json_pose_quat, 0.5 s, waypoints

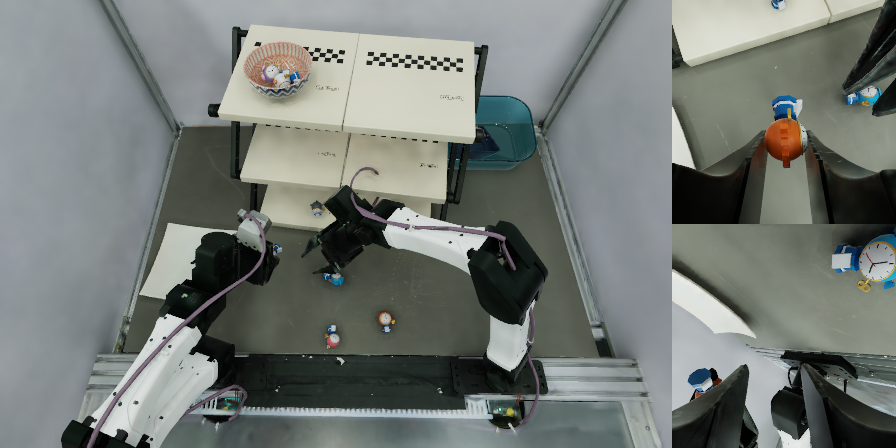R 234 102 112, 8 53 -85, -71 -57 -42, 42. L 229 199 143, 73 -43 -53, -46 -88 8, 29. Camera -145 21 958, 49 3 -87, 2 -100 -3
{"right": {"position": [0.234, 0.102, 0.112], "rotation": [0.269, -0.883, 0.378, 0.072], "gripper": 0.042}, "left": {"position": [0.229, 0.199, 0.143], "rotation": [0.148, 0.853, -0.192, 0.462], "gripper": 0.029}}

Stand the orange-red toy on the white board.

{"right": {"position": [0.136, 0.075, 0.083], "rotation": [0.071, -0.991, 0.088, 0.065]}, "left": {"position": [0.250, 0.337, 0.121], "rotation": [-0.036, 0.870, -0.387, 0.305], "gripper": 0.000}}
